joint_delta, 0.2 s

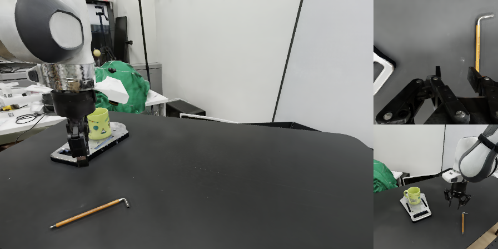R joints -58 7 65 -157 -5 158 -115, 381 70 110, -4 6 -100, -81 -58 -1, 45. Camera 72 -242 374, 88 18 -43, 21 -98 2

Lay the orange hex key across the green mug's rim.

R577515322414262616575501
